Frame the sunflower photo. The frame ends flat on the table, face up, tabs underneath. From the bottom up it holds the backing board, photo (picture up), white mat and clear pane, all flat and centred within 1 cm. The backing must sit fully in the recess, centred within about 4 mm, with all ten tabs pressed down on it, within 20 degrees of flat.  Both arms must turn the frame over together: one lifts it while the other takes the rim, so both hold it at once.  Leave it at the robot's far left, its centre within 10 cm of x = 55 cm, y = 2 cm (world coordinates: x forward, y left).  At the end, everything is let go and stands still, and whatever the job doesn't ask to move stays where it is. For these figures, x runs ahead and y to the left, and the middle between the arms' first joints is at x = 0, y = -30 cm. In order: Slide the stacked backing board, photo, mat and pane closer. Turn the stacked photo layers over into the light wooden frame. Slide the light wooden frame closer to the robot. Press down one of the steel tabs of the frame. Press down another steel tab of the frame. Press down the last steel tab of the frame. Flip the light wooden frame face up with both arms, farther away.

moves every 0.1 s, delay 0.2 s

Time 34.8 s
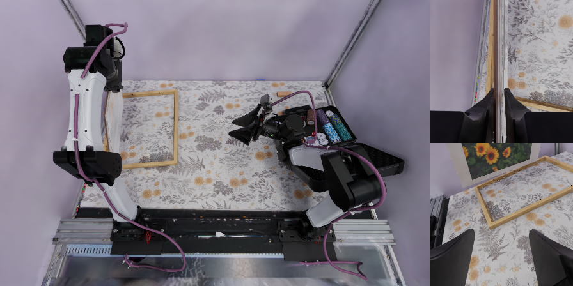C560 R509655359406487530525532591069 L403633381464574556593534515010

R513482555465521523514 L497497518506508499491
R514485556464521523509 L502497516506507498491
R512493544472517517506 L505499512504506497491
R511501532480513512500 L505500510503505497491
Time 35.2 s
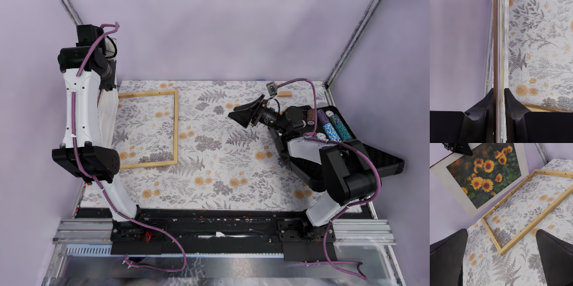C560 R509647371414482548529560574085 L398634384464573558592537511010

R509507520487509507500 L505500509503505496491
R508507515492507504500 L505500509503505496491
R507505513495507503500 L505500509503504497491
R507504512497506502500 L503500507503503498491
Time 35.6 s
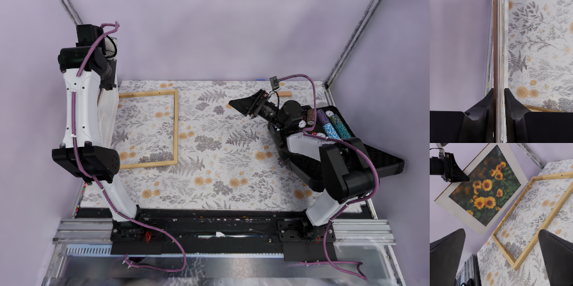C560 R510646378420483557528575560087 L398634385465573559593537510010

R506503511498505502500 L502500505
R505502507499504501500 L501501502
R502498503 L500498499
R500496500 L499497499
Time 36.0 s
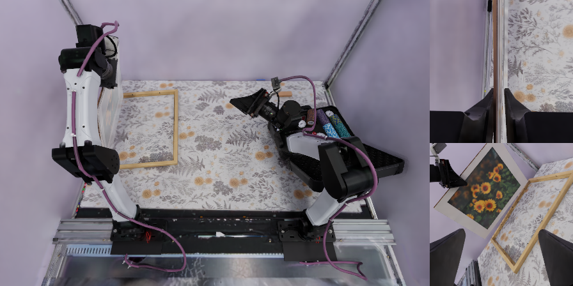C560 R512647380423485562529578556087 L399635387469572561594534507010

R499496498 L499497498
R499496498 L499497498
R498496497 L500497498
R499496497 L500497498
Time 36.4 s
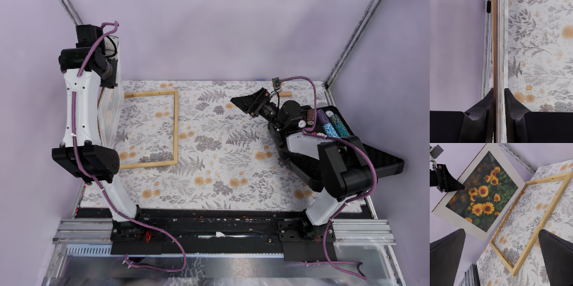C560 R513648382425485564530578554087 L399635388469572562594534507010

R499496497 L500498498
R499496498 L500497498
R499497498 L500498498
R499496498 L500498498
R499497498 L500498498
R499497498 L500498498
R499497498 L500498498
R499497498 L500498498
R499497499 L500498498
R500497499 L500499498
R500497499
R500498499
R500498499
hold
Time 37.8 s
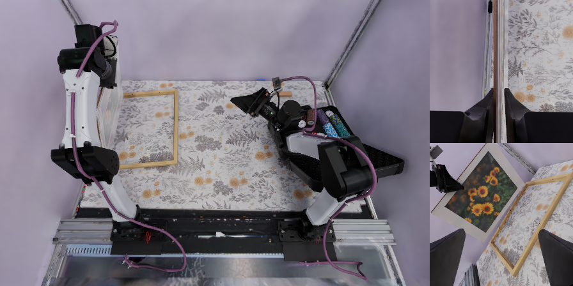C560 R513647382425484564530578555087 L399634387469572562594534508010

hold
hold
hold
hold
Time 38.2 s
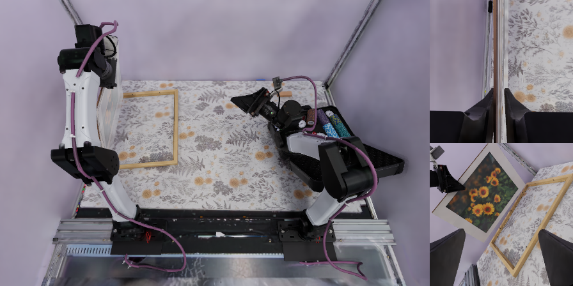C560 R513647381425484564530578555087 L399634387468572562594534508010

L499505501
L499509501
L499511502
L499508503503500500491
L499501504505500500491
L499498505505500500491
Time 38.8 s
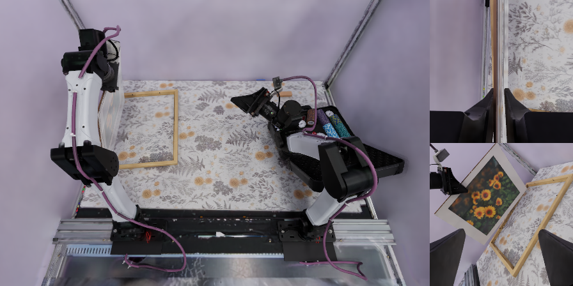C560 R513647381424484564530578555087 L399639386469574559594534506011

L499497505505500500491
L499500506504500500491
L499503504
L499500503
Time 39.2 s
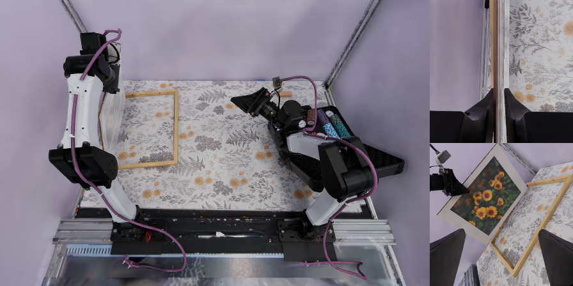C560 R513647381424484564530578555087 L399640387469573561594534507010

L499498503
L499497502
L499497502
L499497502
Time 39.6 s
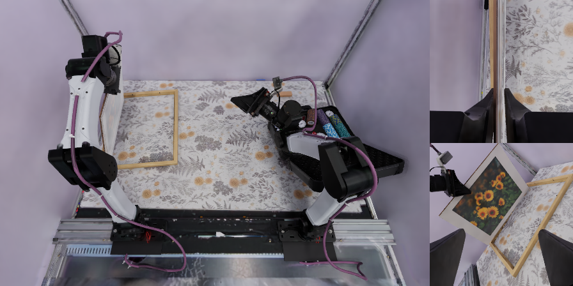C560 R513647381424484564530578555087 L399641387469572561594534508010

L499497501
L499497501
L499497501
L499498501
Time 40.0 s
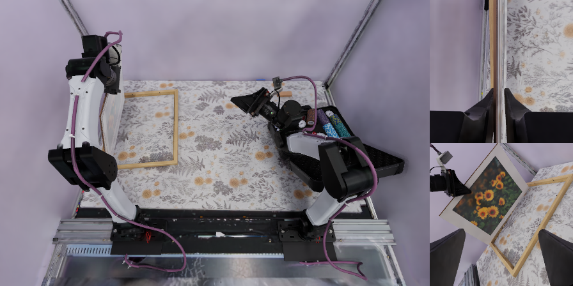C560 R513647381424484564530578555087 L399641387468572562594534508010

L500498501
hold
hold
hold
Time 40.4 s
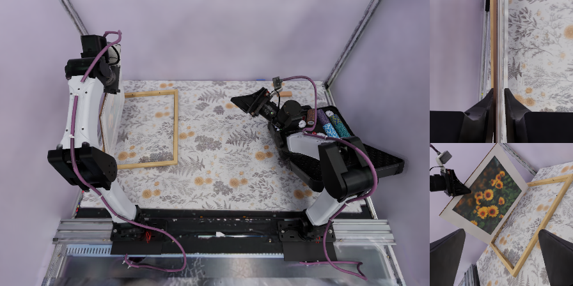C560 R513647381424484563530578555087 L399641388468571562594534508010

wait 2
L499500505
L498500509
L498500512
L498500514
L499504516
L499511516497501499491
L499516513496501499491
L499517509497501499491
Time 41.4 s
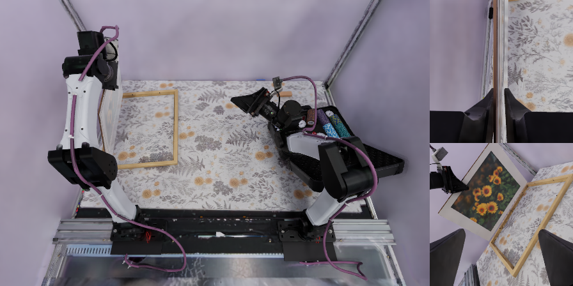C560 R513647381424484563530578555087 L398637390468569565593534510010

L498517504498502499491
L498518501499502500491
L499517498500503500491
L499511494502503500491
